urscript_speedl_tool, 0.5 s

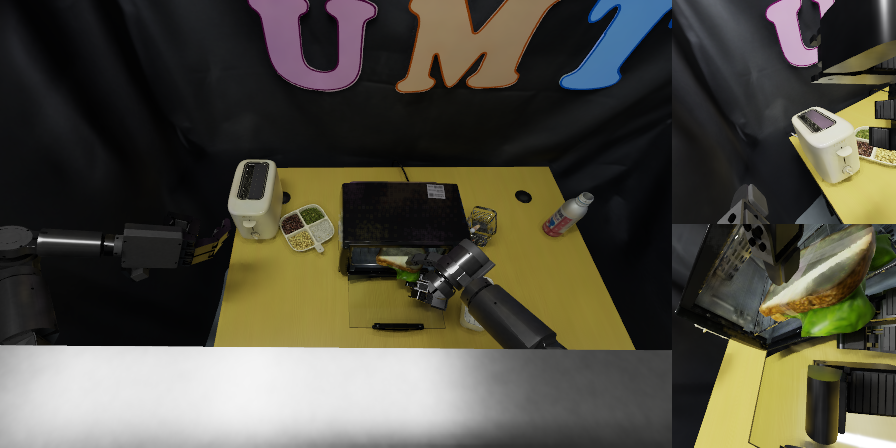R 213 843 374, -71 30 63, -19 -95 24, 55, tips -59 -60 141, -73 -123 140, -48 -140 138, -6 -90 64. L -379 652 404, -32 44 84, 94 7 33, 128, tips -62 48 146, -95 191 126, -74 219 119, -11 105 32. Base. Camera 957, 0 85 53, 100 0 0

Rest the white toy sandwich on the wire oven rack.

speedl(in_tool([-0.001, -0.006, -0.059, 0.00, 0.00, 0.00]), a=5) # right
rq_move(137) # right
set_thumb([0.000, 0.000, 0.000]) # right
set_index([0.000, 0.000, 0.000]) # right
set_middle([0.000, 0.000, 0.000]) # right
set_ring([0.000, 0.000, 0.000]) # right
speedl(in_tool([0.000, 0.000, 0.000, 0.00, 0.00, 0.00]), a=5) # left
rq_move(2) # left
set_thumb([0.000, 0.000, 0.000]) # left
set_index([0.000, 0.000, 0.000]) # left
set_middle([0.000, 0.000, 0.000]) # left
set_ring([0.000, 0.000, 0.000]) # left
set_base([0.000, 0.000, 0.000])
